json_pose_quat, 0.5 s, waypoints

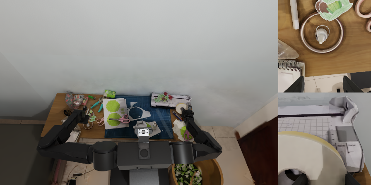R 496 -446 62, 89 -14 -44, -17 -99 -2, 41. L 363 463 116, 1 0 -100, -17 -99 0, 46. Camera -197 48 1354, 57 -4 -82, -4 -100 2
{"right": {"position": [0.496, -0.446, 0.062], "rotation": [0.037, 0.845, -0.075, 0.529], "gripper": 0.041}, "left": {"position": [0.363, 0.463, 0.116], "rotation": [0.000, 0.996, -0.086, 0.003], "gripper": 0.046}}

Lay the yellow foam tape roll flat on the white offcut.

{"right": {"position": [0.483, -0.401, 0.107], "rotation": [0.034, 0.868, -0.051, 0.494], "gripper": 0.000}, "left": {"rotation": [0.000, 0.996, -0.086, 0.004]}}
